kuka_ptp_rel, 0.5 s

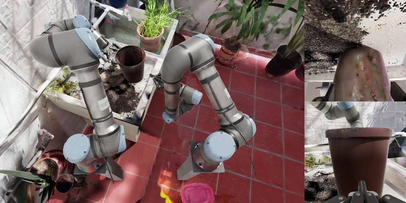R joints -55 -148 -131 99 113 0, 464 -17 236, 53 85 -1, 85 -53 -1, 0. L joints -73 -130 -74 -112 58 -28, 594 195 236, -43 -68 -59, 85 -53 -1, 83. Camera -183 -19 1080, 48 0 -88, -1 -100 -1

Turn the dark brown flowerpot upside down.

R: PTP_REL {A1 0.23, A2 0.15, A3 -0.01, A4 -0.17, A5 -0.34, A6 0.02}
L: PTP_REL {A1 -0.09, A2 -0.15, A3 0.17, A4 -0.40, A5 -0.14, A6 0.17}
L: GRIP(82.7)
